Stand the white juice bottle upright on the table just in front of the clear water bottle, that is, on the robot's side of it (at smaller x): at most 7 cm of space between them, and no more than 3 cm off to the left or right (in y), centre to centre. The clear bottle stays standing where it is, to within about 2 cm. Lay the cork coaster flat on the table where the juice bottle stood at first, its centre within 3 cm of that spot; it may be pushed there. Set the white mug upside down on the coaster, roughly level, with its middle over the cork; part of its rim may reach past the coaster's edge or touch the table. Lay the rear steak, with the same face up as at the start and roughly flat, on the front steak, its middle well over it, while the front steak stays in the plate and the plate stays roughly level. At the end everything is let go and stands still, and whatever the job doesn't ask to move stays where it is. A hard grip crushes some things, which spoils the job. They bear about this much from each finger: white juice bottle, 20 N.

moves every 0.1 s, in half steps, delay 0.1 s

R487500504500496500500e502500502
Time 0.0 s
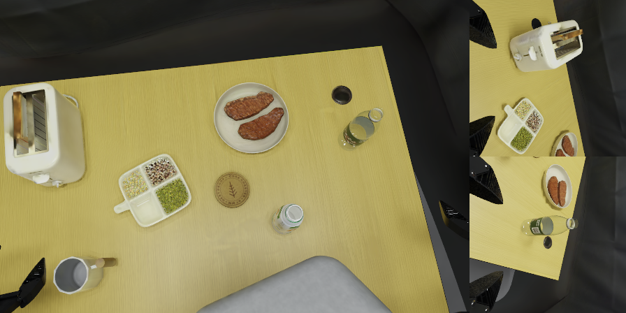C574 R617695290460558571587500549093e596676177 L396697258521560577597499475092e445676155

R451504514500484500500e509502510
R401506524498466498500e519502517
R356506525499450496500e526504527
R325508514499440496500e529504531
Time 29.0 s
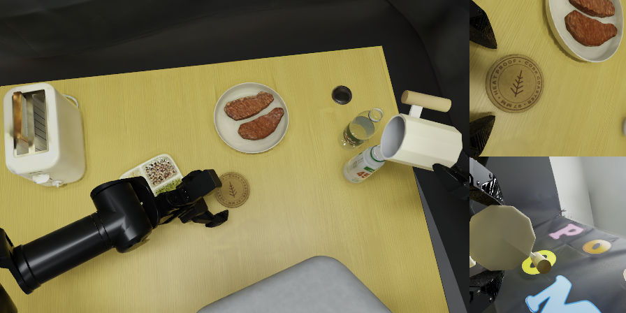C574 R585657301416456533512543589080e621670198 L494752294550582528548500413092e404655232

L512518502
L513514504
L511512506
L511508506
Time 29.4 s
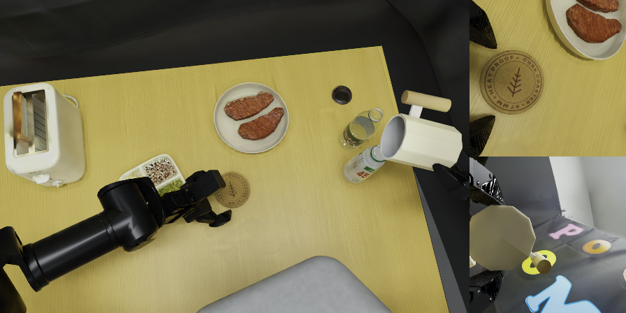C574 R585657301416456533512543589080e621670198 L496756295550582528548500412092e406658233

L513506506
L509504506500500500494
L504502503500500502494
L500502500500500502494
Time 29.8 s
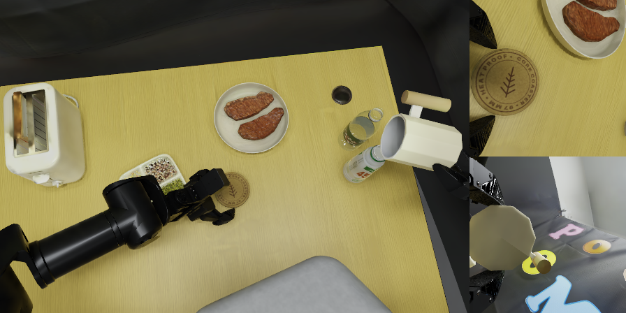C574 R585657301416456533512543589080e621670198 L498756296551582528548500412091e408659235

L498504498500500502488
L498504498500500500494
L498504498500500500494
L498502498500500502494
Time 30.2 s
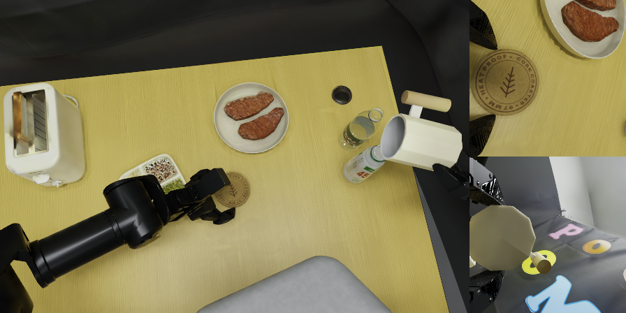C574 R585657301416456533512543589080e621670198 L498756296551582528548500412090e408659235

L496498497500500502504
L496494497
L498490500
L499480504
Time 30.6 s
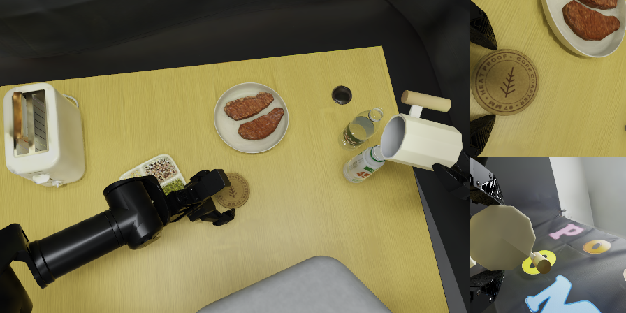C574 R585657301416456533512543589080e621670198 L498756295550582528548500412090e408658235

L501468506
L503462509
L503462509
L503462507
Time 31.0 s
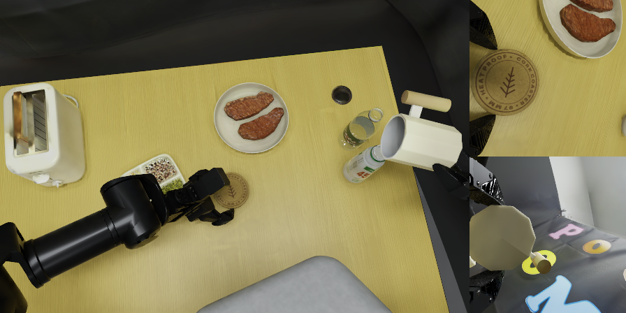C574 R585657301416456533512543589080e621670198 L497751295550583527548500412090e406657235

L503470509
L503484509
L503492507
L501494504
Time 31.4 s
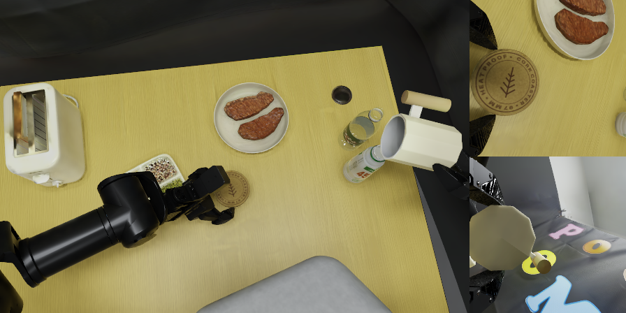C574 R585657301416456533512543589080e621670198 L497748295550582527548500412090e405655235

L501494504
L503494505
L503494505
L502496502
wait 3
L511502496e506506501
L537510484500496500500e519520505
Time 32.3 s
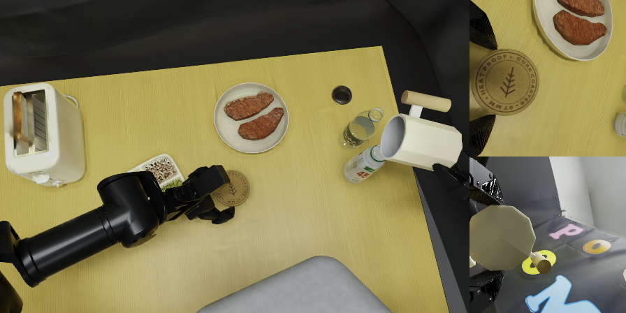C574 R585657301416456533512543589080e621670198 L498747296550582528548501412090e406656235

L575520460e539540506
L606526436496496497500e556556505
L618522424496496497500e565562500
L619514418498496498500e569562497
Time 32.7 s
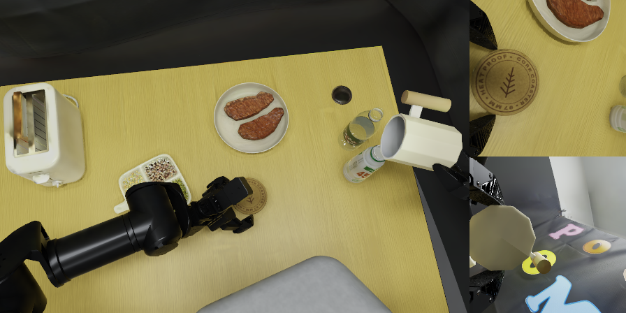C574 R585657301416456533512543589080e621670198 L509750291548582531552501415090e412662236

L610502423e566556493
L588498433496500497500e556544491
L556496456e538528492
L523498481e517512497
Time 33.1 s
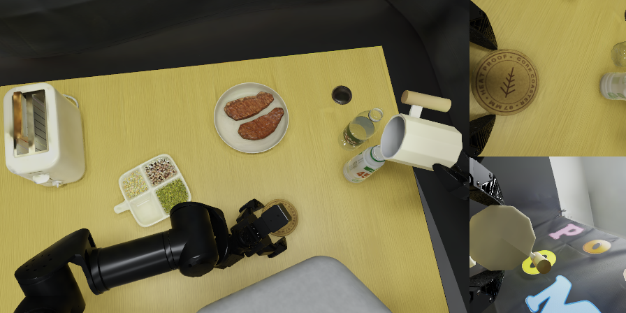C574 R585657301416456533512543589080e621670198 L530752277548582531554501416090e424672235

L505500493
hold
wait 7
L502508500
L500516500
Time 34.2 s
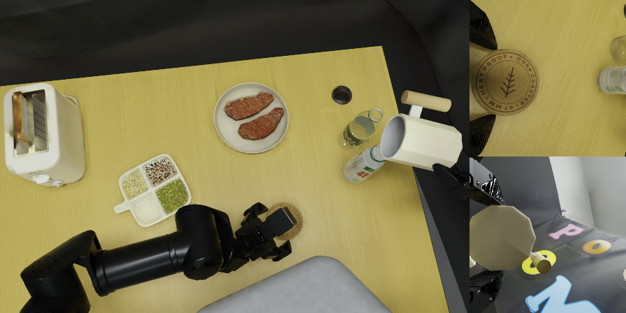C574 R585657301416456533512543589080e621670198 L532751274548582531554500416090e426674234

L498520500
L498520498
L500516500
L500514500
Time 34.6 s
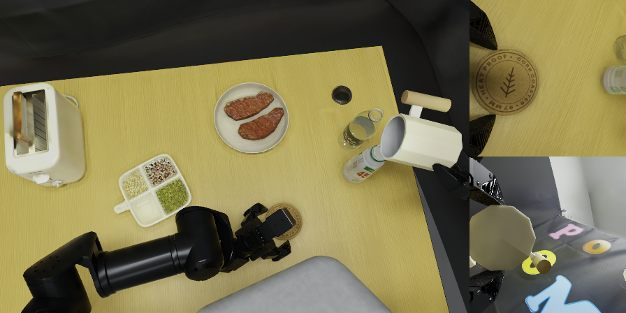C574 R585657301416456533512543589080e621670198 L532755274548582531554500416090e427674234

L500508500500498500514
L498504500
L500502500
hold
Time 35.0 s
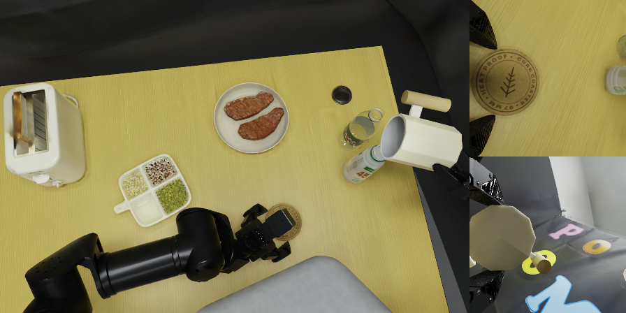C574 R585657301416456533512543589080e621670198 L532756274548582531554500416091e427675233

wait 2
L494502497
L487500494
L485490492
L487480492
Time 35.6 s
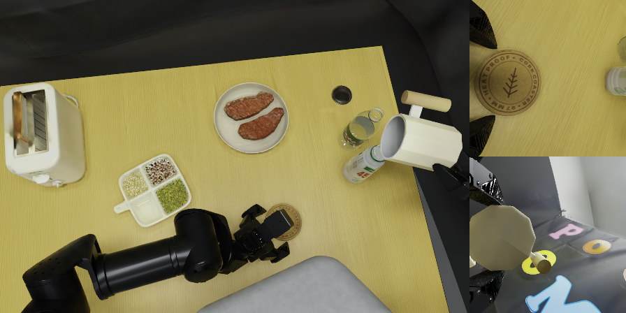C574 R585657301416456533512543589080e621670198 L531756273548582531555500416091e426674233

L489472492
L488472496
L488472498
L490478500
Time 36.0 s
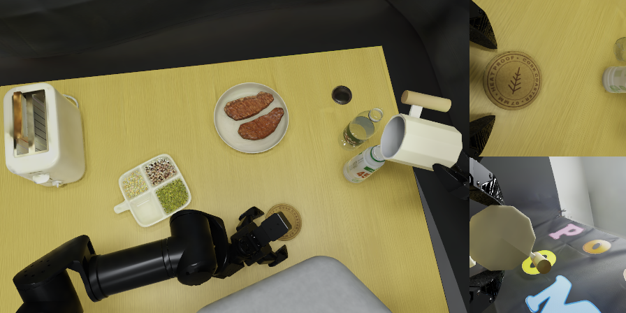C574 R585657301416456533512543589080e621670198 L530751271548582531555499416091e423673232

L494490501
L495496503
L496500501
hold
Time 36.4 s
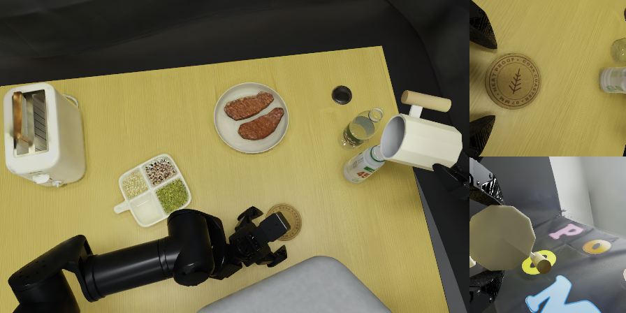C574 R585657301416456533512543589080e621670198 L529749271548582531555499416091e421672232

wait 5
L491500505e494496499
L466498511498494500500e473488490
L430494521497486495500e445472477
L398486530495482493500e419456461
L371478534497480493500e407440448
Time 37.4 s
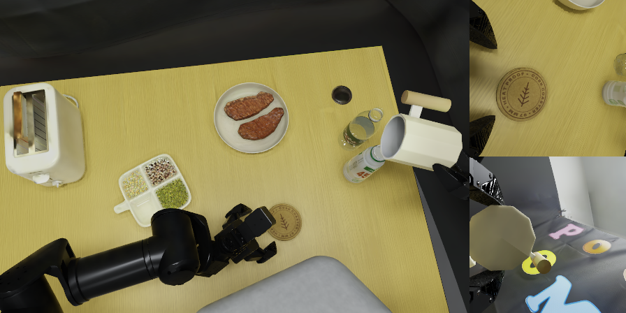C574 R585657301416456533512543589080e621670198 L519748274548581532559497420091e414668229

L358462538499476494500e402424440
L351450530501478494500e406410432
L355436529505480495500e417400428
L365430523507482497500e431396428
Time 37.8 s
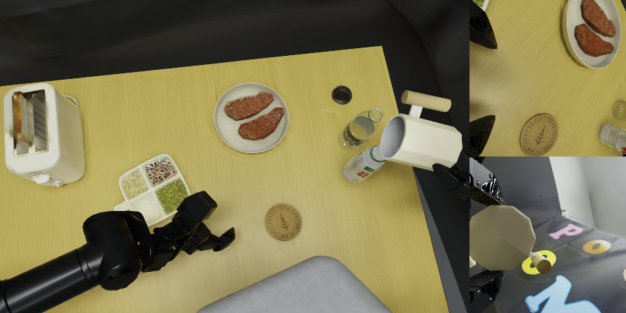C574 R585657301416456533512543589080e621670198 L495741280548579538569493428091e397655219

L384428516509486497500e448400433
L407434509506490499500e463412441
L433448503504494499500e477432456
L463466504e488458474
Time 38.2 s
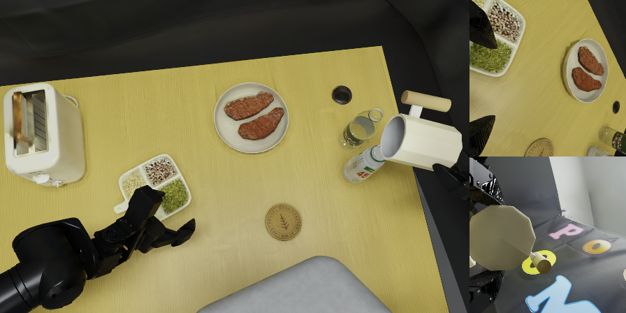C574 R585657301416456533512543589080e621670198 L470725284545576547576494436091e386635205

L484488499e496482489
L498496500
hold
hold
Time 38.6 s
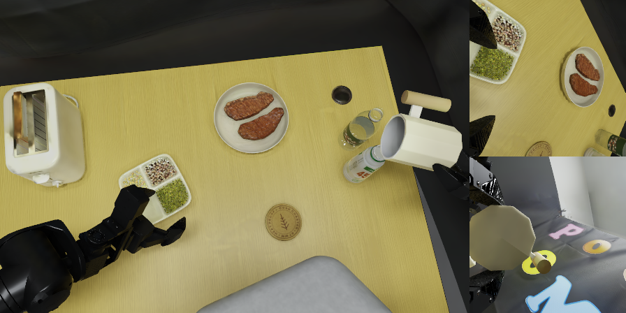C574 R585657301416456533512543589080e621670198 L466722284545576548577495436091e384630202

hold
R492504501498498500490e500500502
R465512502497492495490e500502510
R429524503494482489490e501504520
R395534499493474483490e503506533
R370546491492468476490e503506541
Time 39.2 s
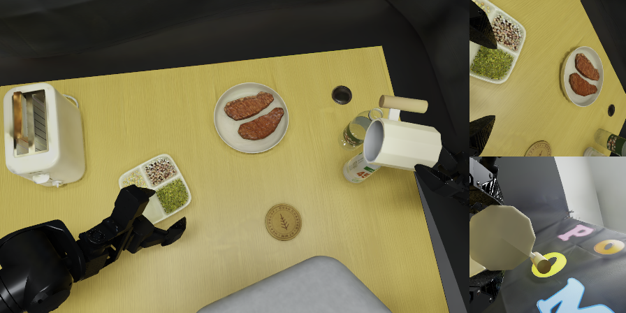C574 R575661301412462527507546588080e621671201 L466722284545575548577495436091e384630202

R352558478491462470490e504506549
R344568462494458463490e503504557
R345578446497456457490e504502561
R357588434502456452490e504498565
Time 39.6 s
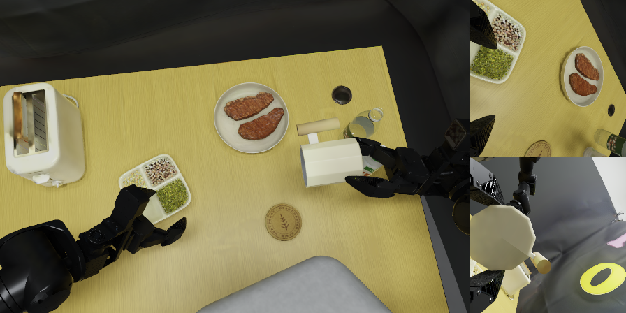C574 R549673297402482507497551586080e621672209 L466722284545575548577495436091e384630202

R375598423507456446490e504494565
R402604419511458443490e504492565
R429608424516462442490e504486563
R458608432521466443490e506482560
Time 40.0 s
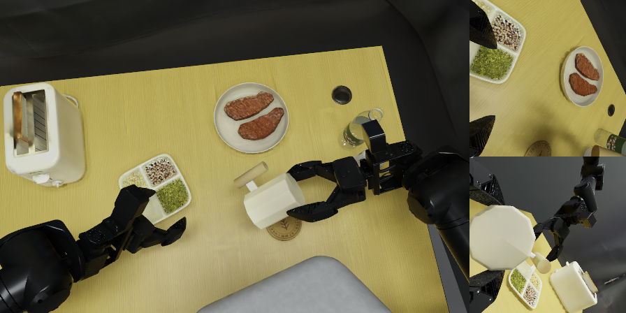C574 R523698280407527476492550586080e622671223 L466722284545575548577495436091e384630202

R485602445527468444490e507480556
R507592459533472447490e508478552
R522580477536476451490e509474546
R532568489535480457490e509474542
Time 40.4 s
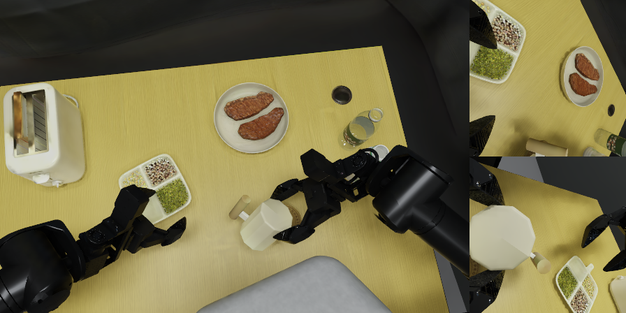C574 R520717271429563469492537592080e623667233 L466722284545575548577495436091e384630202

R538552502534484463490e508474536
R541536511534488467490e509474532
R538524516531490473490e508476526
R532514515526490480490e507480521
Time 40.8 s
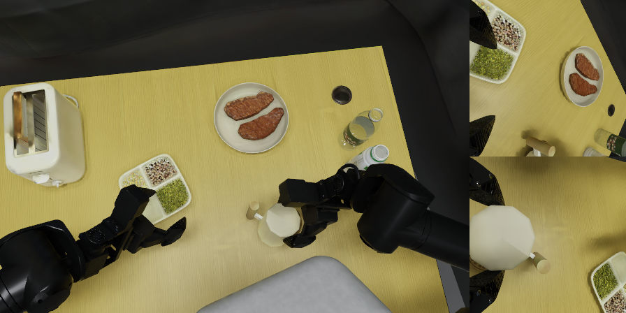C574 R529730272456588483489513599080e625662241 L466722284545575548577495436091e384630202

R528508517521492485490e508482515
R522504514516496488490e506486511
R513502510511498494490e503492507
R505500505505498497490e502496502
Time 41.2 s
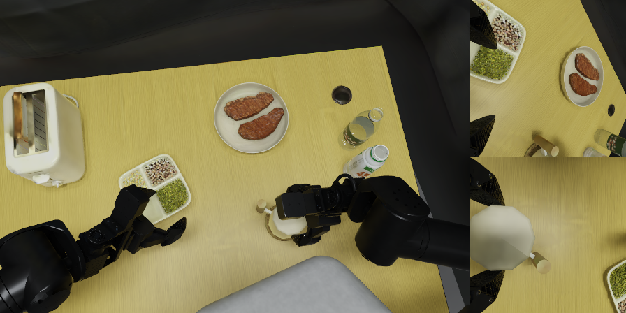C574 R534732275465594494486501599080e626659244 L466722284545575548577495436091e384630202

R503498505
R501498504
hold
hold
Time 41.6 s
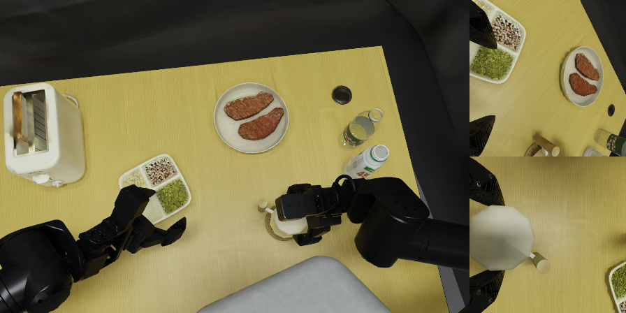C574 R535732275466594494485500599080e626659244 L466722284545575548577495436091e384630202

R500506502
R500512500
R500516500
R500518498
R500514500
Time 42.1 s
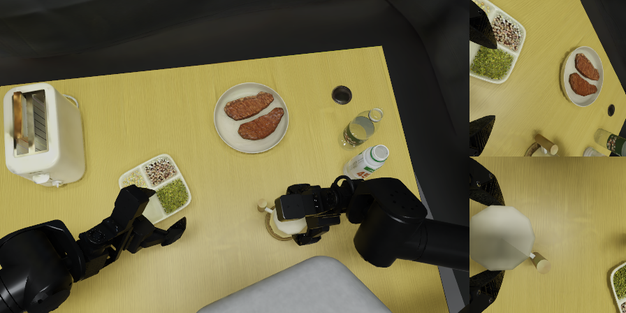C574 R535734276466594495485500599080e626659244 L466722284545575548577495436091e384630202

R500512498
R500506500502500500514
R500504500500500500513
R500502498500500500512
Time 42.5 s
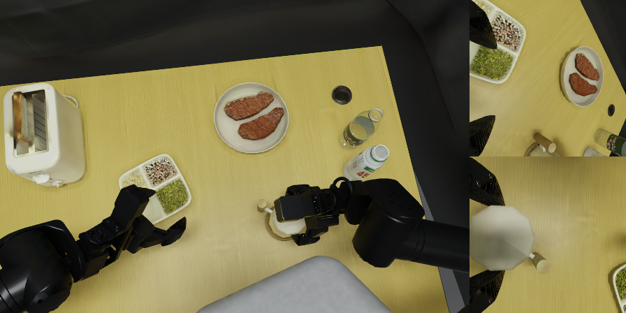C574 R534735276466594495485499599083e626660243 L466722284545575548577495436091e384630202

R502502498500500500506
hold
hold
hold
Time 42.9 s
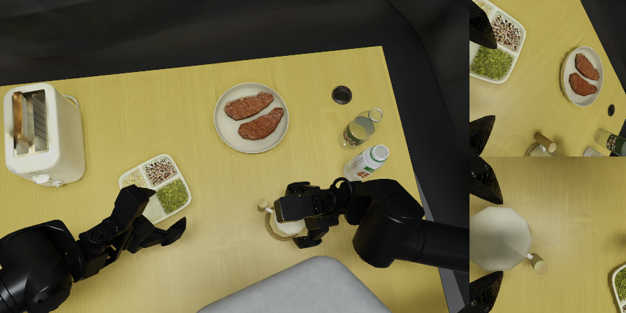C574 R534736275466594495485499599092e626660243 L466722284545575548577495436091e384630202

hold
R504488501
R506476501
R506470501
R506470503
R508470503
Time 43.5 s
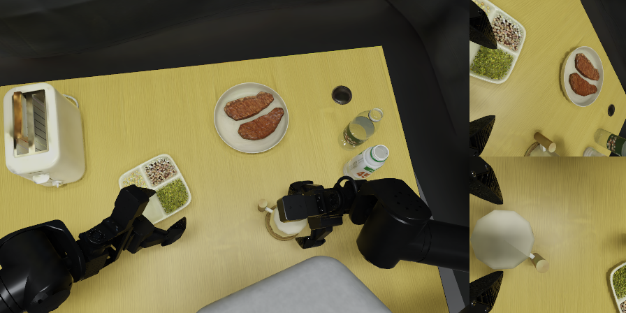C574 R536731275466594495485500599092e627658243 L466722284545575548577495436091e384630202

R506476503
R506476503
R506472501
R508468503
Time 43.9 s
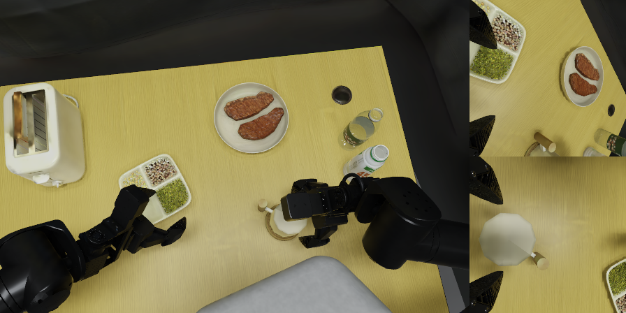C574 R537727275466594495485500599092e628656244 L466722284545575548577495436091e384630202

R506468503
R506470503
R506476503
R506476503
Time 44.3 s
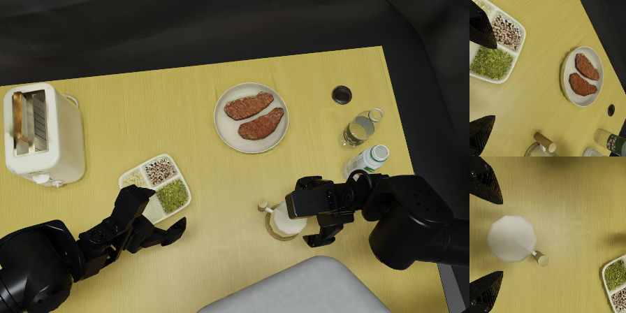C574 R538721276466594495485500599092e629653245 L466722284545575548577495436091e384630202

R508472503
R508468503
R508470503
R506470503
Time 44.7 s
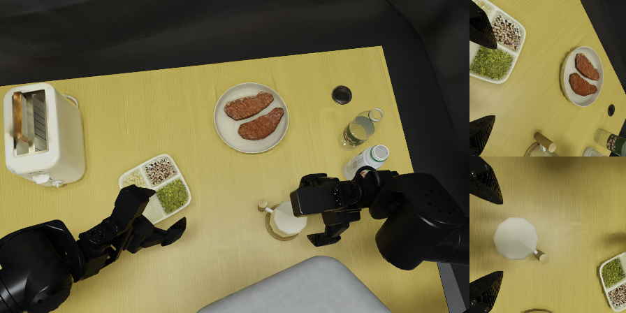C574 R539715276466594495485500599092e630651245 L466722284545575548577495436091e384630202

R506474503
R502486502
R502496502
hold
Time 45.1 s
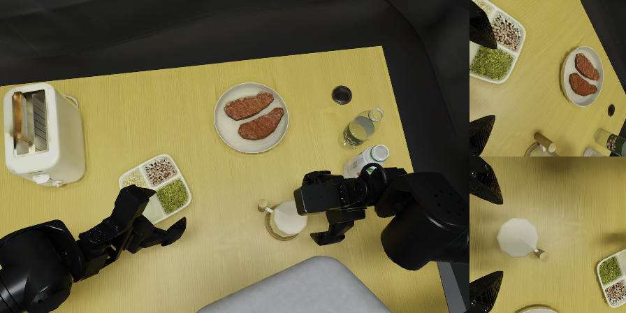C574 R540711276466594495485499599092e631650246 L466722284545575548577495436091e384630202

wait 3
R498502502e498502502
R494506511500502500500e493506505
R488510526500504502500e488510510
R483516540499504504500e484512514
R479522551499506504500e479516519
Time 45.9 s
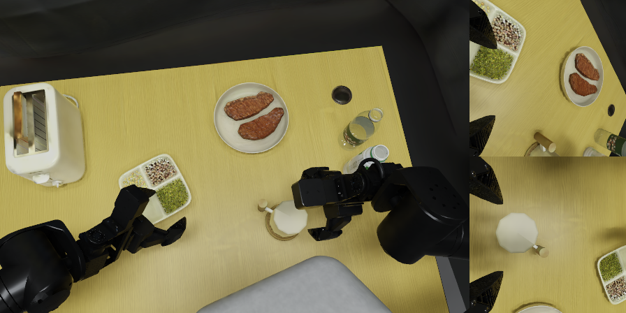C574 R539713280465594496486500599092e629651248 L466722284545575548577495436091e384630202

R476528559499506504500e472520524
R469532568499506504500e467520529
R467536576499508504500e462520534
R464536581499506506500e458520536
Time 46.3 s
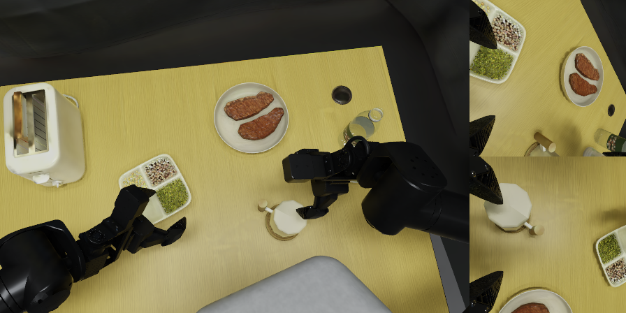C574 R534719292462593496491500600092e624654252 L466722284545575548577495436091e384630202

R464538583499506506500e453518537
R462540585499508504500e449514542
R460540585500508502500e442512543
R460538587500506502500e440508545
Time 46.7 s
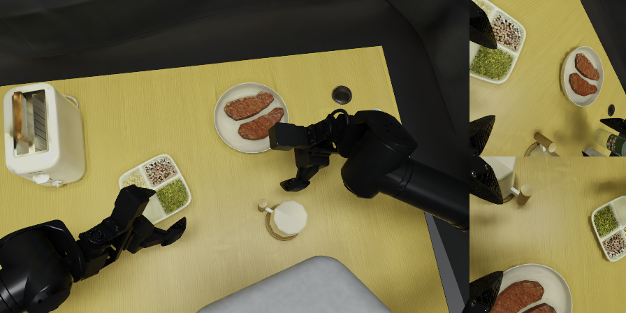C574 R526727309459591498495500600092e614658260 L466722284545575548577495436091e384630202

R460536587500506502500e438504543
R462534585502506502500e438498543
R464530581504506503500e439494541
R469526580504506501500e439492539
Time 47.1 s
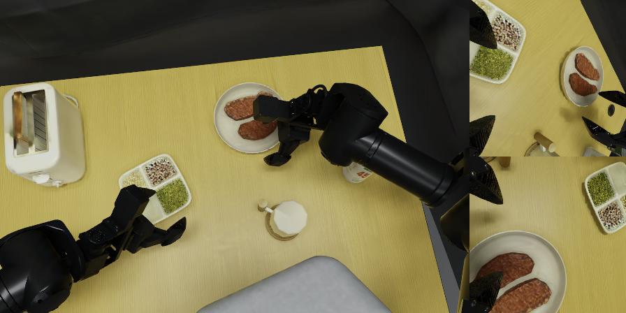C574 R518734326457590500499500600092e602658268 L466722284545575548577495436091e384630202

R471520576504504499500e435488536
R472516572504504499500e438484534
R477510567506504499500e442482531
R481506564507504497500e445482526
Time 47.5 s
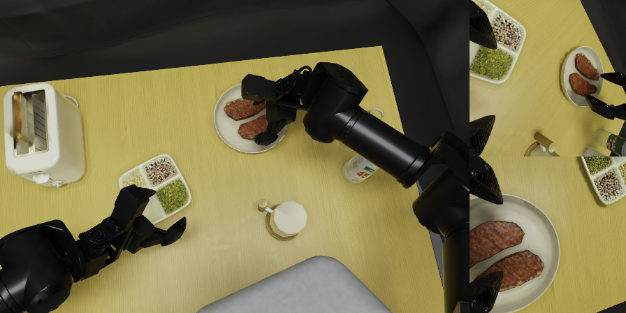C574 R512738341457590504502497600092e590656275 L466722284545575548577495436091e384630202

R484504558507504497500e448482522
R486500550507504497500e454482519
R491498543505504497500e463484514
R492496535504502499500e470486511
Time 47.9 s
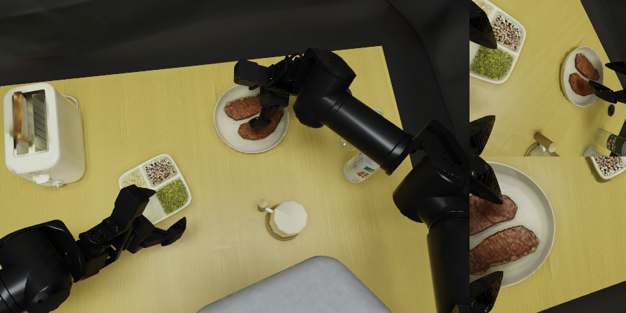C574 R509739353458590509505493600092e581653279 L466722284545575548577495436091e384630202

R494496525e481490507
R498498514502500498500e489494504
R497498506e496498501
hold
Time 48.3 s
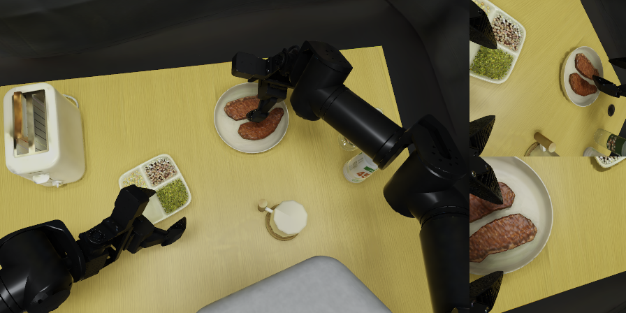C574 R509738357459591511506491599092e577651281 L466722284545575548577495436091e384630202

hold
R496500499
R496500499
hold
hold
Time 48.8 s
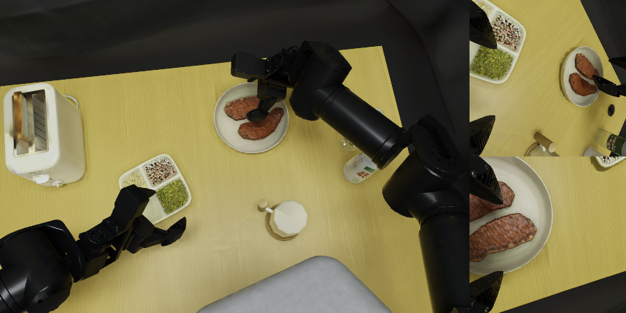C574 R509738357459591511505491599092e576651281 L466722284545575548577495436091e384630202

hold
R500508500500500500492
R500516500500500500492
R502524498500502500484
R504528499500502500484
R504530499500500500488
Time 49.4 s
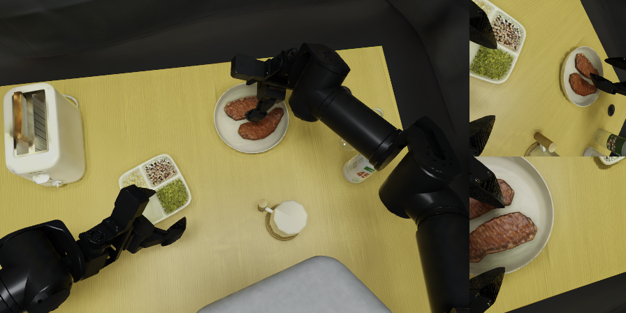C574 R508741357459590511506490599081e575652281 L466722284545575548577495436091e384630202

R504528499500500500494
R502530498
R502530498
R503520496
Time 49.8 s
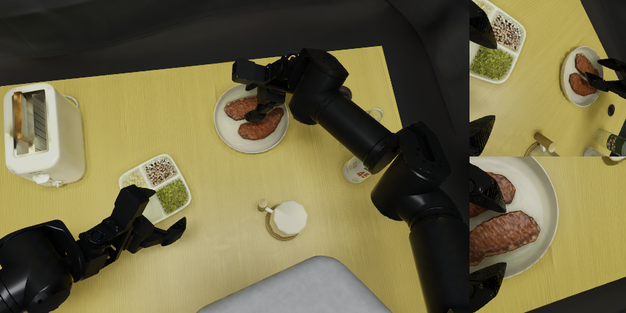C574 R509746357458590511505490599072e571653280 L466722284545575548577495436091e384630202

R504516499
R502516500
R502518498
R502518498
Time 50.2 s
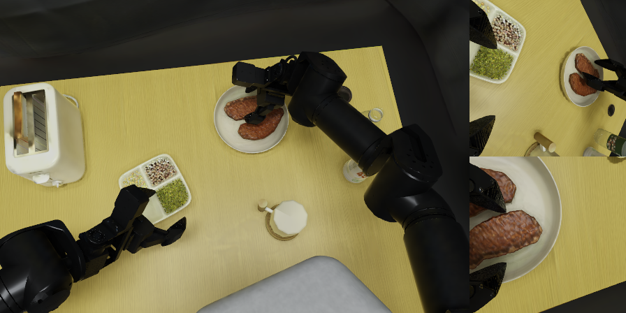C574 R509749357458590511506490599072e569654279 L466722284545575548577495436091e384630202

R502512498500500498492
R502506498500500498492
R502504498500500500484
R502504500500502500484
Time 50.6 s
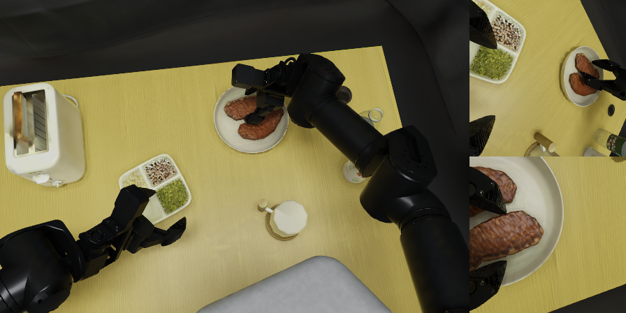C574 R509751357459590511505490599065e567654279 L466722284545575548577495436091e384630202

R502504500500502500484
R504504499500500498487
R504504499500500498492
R502504498500500500492
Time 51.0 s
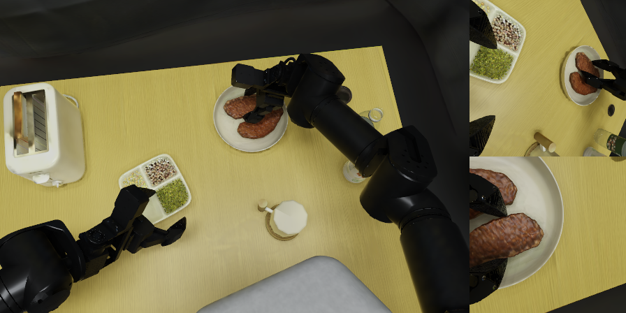C574 R508751357459590511505490599059e568654279 L466722284545575548577495436091e384630202

R502492498500500500492
R504480499
R500470500
R496464501
